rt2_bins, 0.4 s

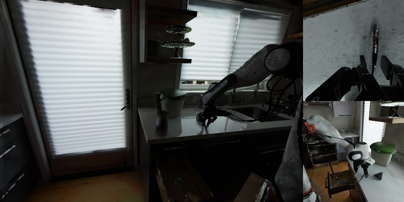R 488 -260 24, 11 -9 -99, 65 76 0, 31. Camera 57 620 475, 76 -58 -29, -60 -80 3

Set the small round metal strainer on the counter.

0 124 139 150 128 128 130 167
